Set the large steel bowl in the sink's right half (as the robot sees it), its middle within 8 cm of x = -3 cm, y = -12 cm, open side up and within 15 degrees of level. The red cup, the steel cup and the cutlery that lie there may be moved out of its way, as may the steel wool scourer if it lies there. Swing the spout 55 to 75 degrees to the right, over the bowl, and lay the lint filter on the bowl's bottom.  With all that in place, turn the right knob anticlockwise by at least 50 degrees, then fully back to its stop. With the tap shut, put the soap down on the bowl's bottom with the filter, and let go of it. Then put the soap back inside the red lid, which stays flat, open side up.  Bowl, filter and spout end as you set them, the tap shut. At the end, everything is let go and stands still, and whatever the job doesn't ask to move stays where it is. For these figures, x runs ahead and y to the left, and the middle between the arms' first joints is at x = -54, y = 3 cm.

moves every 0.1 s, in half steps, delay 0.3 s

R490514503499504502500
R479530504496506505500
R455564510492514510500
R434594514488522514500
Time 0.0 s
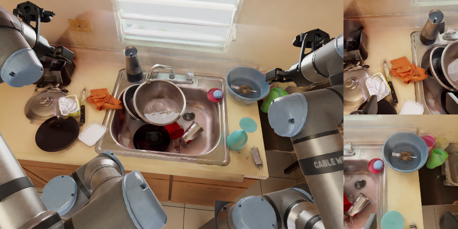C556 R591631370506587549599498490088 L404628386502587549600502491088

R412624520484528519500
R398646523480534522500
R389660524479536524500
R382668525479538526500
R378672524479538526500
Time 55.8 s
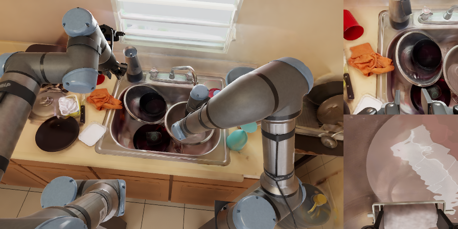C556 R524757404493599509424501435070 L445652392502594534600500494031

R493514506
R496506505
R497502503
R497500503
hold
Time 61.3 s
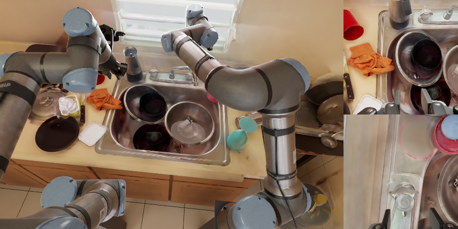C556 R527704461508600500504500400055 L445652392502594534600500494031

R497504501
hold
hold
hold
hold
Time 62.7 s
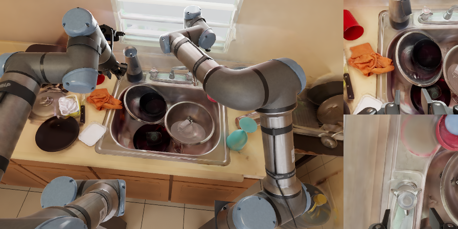C556 R526708462508600500504500400055 L445652392502594534600500494031

R503566499
R503548497499486502487
R503532497499472502487
R503518497498452504487
R502510496500436504490
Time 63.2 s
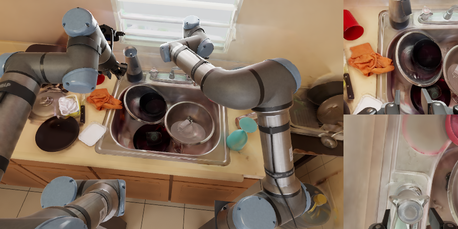C556 R526720462508600500505500400055 L445652392502594534600500494031

R502506496500424506492
R502502496501416507500
R503498497501412507500
R503498497503410508500
R503496497503410508500
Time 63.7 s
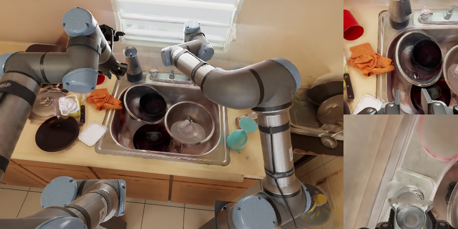C556 R527722462506600502530500405041 L445652392502594534600500494031

R503496497503410508500
R503496497505410509500
R503496497505410509500
R503498497505410509500
R503498497507410509500
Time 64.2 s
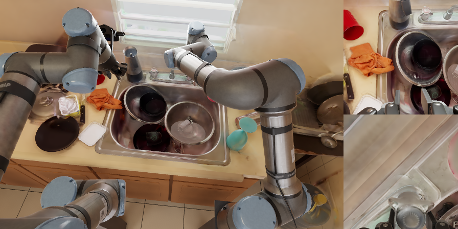C556 R527722462500600505573503431041 L445652392502594534600500494031

R503498497505420509500
R503496499506430507500
R503496499504450506500
R503496499503468503500
R503496499501482503500
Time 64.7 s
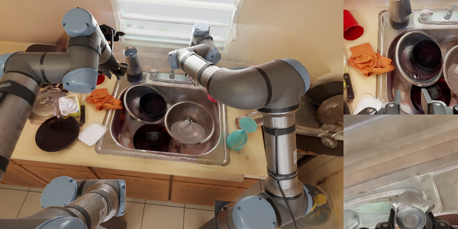C556 R527723461494600506595508470042 L445652392502594534600500494031

R503496499501492503500
hold
hold
hold
hold
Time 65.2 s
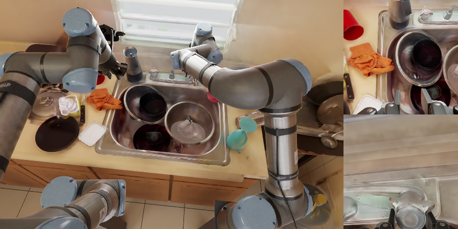C556 R527722461491599506598510483042 L445652392502594534600500494031

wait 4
R497502501499514497500
R497502501497530497500
R497502501496550494500
R497500503495568491500
R497500503495580491500
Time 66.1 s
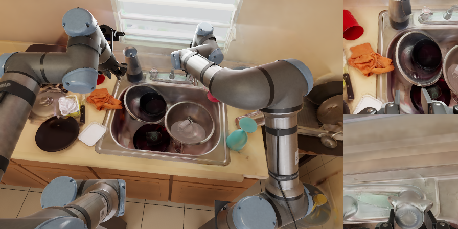C556 R528722461491599506598510482042 L445652392502594534600500494031

R497502503495588491500
R497504503495592491500
R497504503495592491500
R497504503495594491500
R497504503495594491500
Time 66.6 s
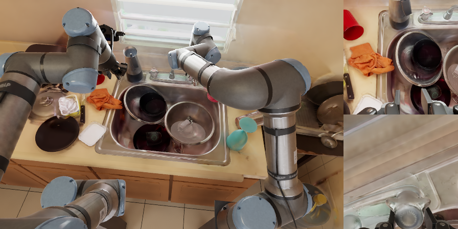C556 R528722461496600506586506449042 L445652392502594534600500494031

R497504503497594492500
R498504504497594490500
R498504504499588491500
R498504504499584491500
R498504504499572493500
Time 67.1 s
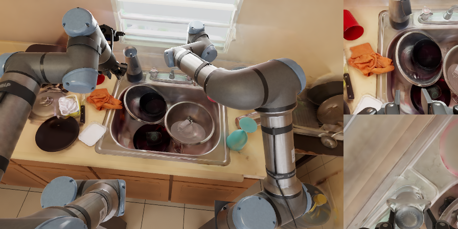C556 R527722461503600503548501412042 L445652392502594534600500494031

R498504504500560496500
R498504504500552496500
R498502504499546497500
R499502502499538497500
R499502502499534497500
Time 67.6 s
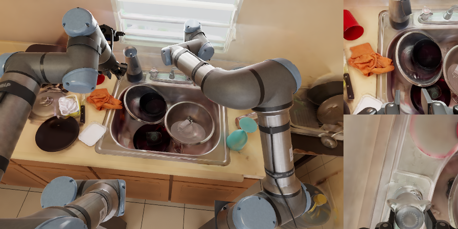C556 R527722462507600501513500401042 L445652392502594534600500494031

R502504501501530498500
R500500500500500500500
R500500500500500500500
R500500500
hold
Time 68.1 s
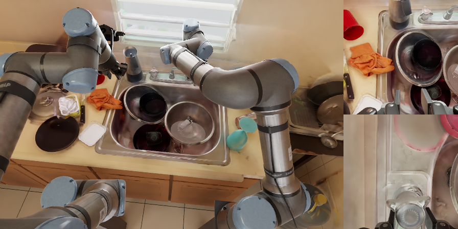C556 R526722462508600499494500400042 L445652392502594534600500494031

hold
hold
R502484501500496500520
R506466500500494500520
R520446498500490500520
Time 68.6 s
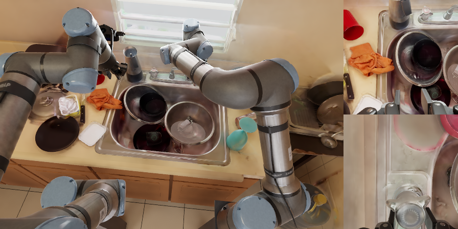C556 R526722462508600499494500400042 L445652392502594534600500494031

R536430497500488500520
R573432485500490500513
R602442473500492500500
R619464447499488502500
R629486423498486504500
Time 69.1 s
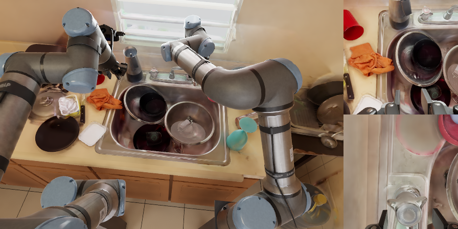C556 R529715462508600499499500400062 L445652392502594534600500494031

R625502404500482506500
R624514393499480508500
R619518389500478511500
R615522387500478511500
R596520403499482508500
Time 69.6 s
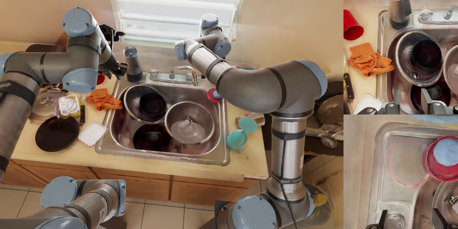C556 R545711454506600499504499400061 L445652392502594534600500494031

R579516418500484506500
R553512444500490504500
R533508466501494503500
R518504482
R508502490
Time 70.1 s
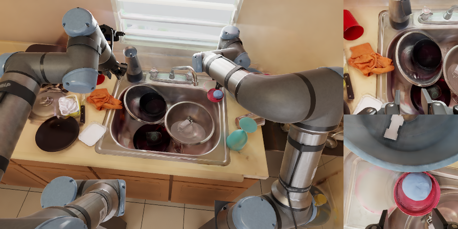C556 R561714439502600500515499401061 L445652392502594534600500494031

R504502495
hold
hold
hold
hold
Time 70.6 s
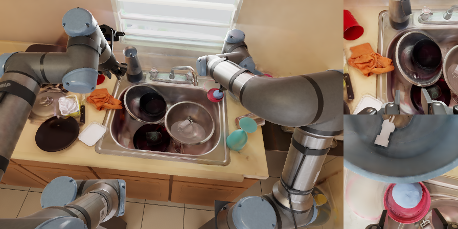C556 R564715435501600500517500401061 L445652392502594534600500494031

hold
R499516502498504499500
R499532502498508499500
R499556502498514499500
R500576500500520500500
R500578500500518500500
R501572498500514500500
R501562498500508500500
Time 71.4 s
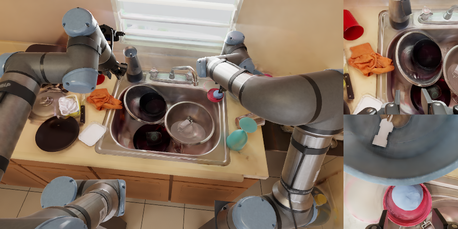C556 R564719435501600500513500401061 L445652392502594534600500494031

R501554498
R500540500
R500528500
R500516500
R501510498
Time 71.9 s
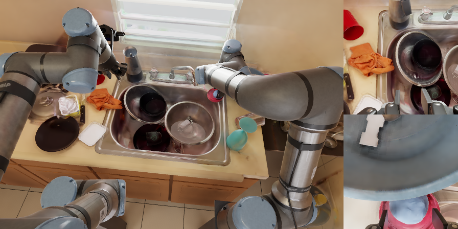C556 R564728435501600500507500400061 L445652392502594534600500494031

R501506498498502499460
R501504498498502499460
R500504500498500499460
R500502500
R499500502500500500460
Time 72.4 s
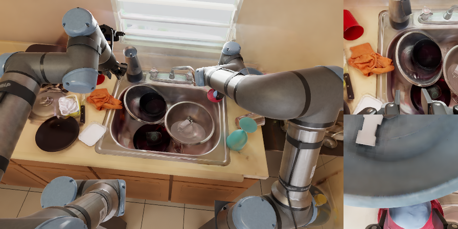C556 R564730435501600500507500400061 L445652392502594534600500494031

R499500502500500500460
R500500500500500500460
hold
hold
hold
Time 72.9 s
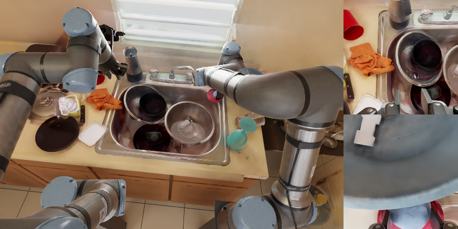C556 R564730435501600499507499400055 L445652392502594534600500494031

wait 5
R500480500
R500462500
R499442493
R494426489
R477436450
R460454412
R442476368
R428492337
R417518334502512501490
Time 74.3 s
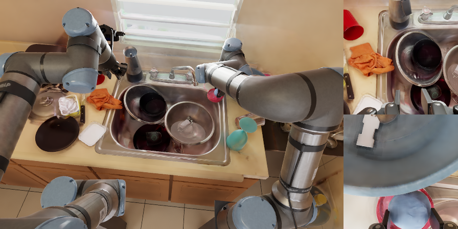C556 R564724433501600499506499400055 L445652392502594534600500494031

R409542337503524503490
R401576367504554506490
R394604390505578509490
R390628416507598509490
R387642432506610511490
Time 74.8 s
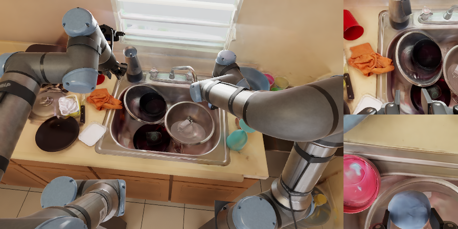C556 R553724410501600499502499400055 L445652392502594534600500494031

R400646453505592509490
R414640467506570507490
R433628484502544505490
R448618494503524503490
R466596499502512501490
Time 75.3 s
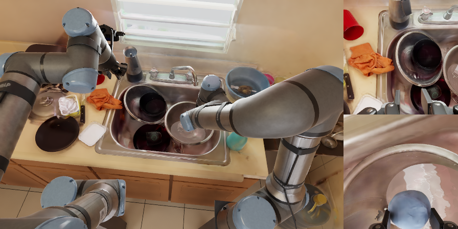C556 R535746397497600503453501412055 L445652392502594534600500494031

R478578502
R487550501
R492530503
R494514504
R496504505
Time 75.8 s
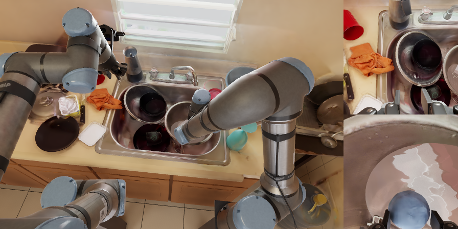C556 R530761396496600504443501418055 L445652392502594534600500494031

R496500505
R497498503
R497498503
R497498503
hold
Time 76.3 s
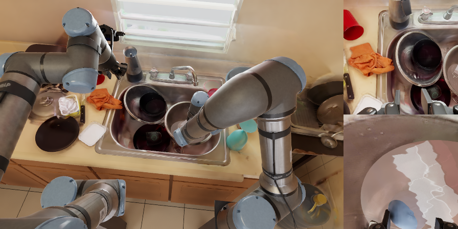C556 R529763396496600504443502418055 L445652392502594534600500494031

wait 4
R501500498500500500521
R501500498500500500521
R501500498500500500521
R501500498500500500521
R501500498500500500521
